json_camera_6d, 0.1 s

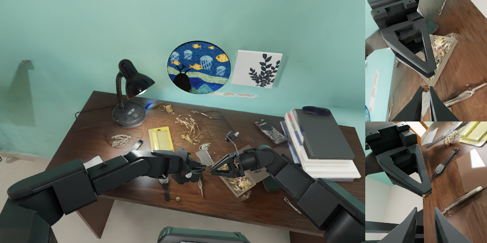R 104 162 803, -93 33 17, 16 -6 99, 23. L 65 150 805, 86 15 49, -22 97 9, 10. Camera 811, 3 -65 -76
{"right": {"position": [0.104, 0.162, 0.803], "rotation": [-0.332, -0.943, -0.004, 0.156, -0.059, 0.986], "gripper": 0.023}, "left": {"position": [0.065, 0.150, 0.805], "rotation": [0.460, 0.189, -0.867, -0.222, 0.970, 0.094], "gripper": 0.010}}

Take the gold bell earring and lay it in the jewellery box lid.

{"right": {"position": [0.104, 0.160, 0.802], "rotation": [-0.330, -0.944, -0.006, 0.154, -0.061, 0.986], "gripper": 0.023}, "left": {"position": [0.065, 0.150, 0.804], "rotation": [0.461, 0.193, -0.866, -0.224, 0.970, 0.096], "gripper": 0.007}}
